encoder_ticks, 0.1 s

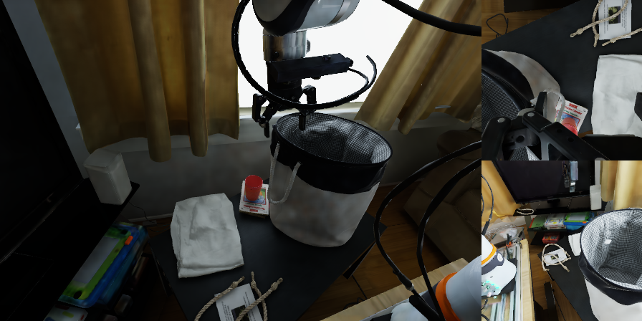R joints 6 -7 17 -130 0 111 21, 407 174 563, -18 -12 -98, -4 99 -12, 88. Camera -39 409 859, 75 -22 -62, -23 -97 6
2121,1967,2244,573,2050,3314,2287,88

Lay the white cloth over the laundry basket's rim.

2141,1996,2264,530,2011,3399,2243,88
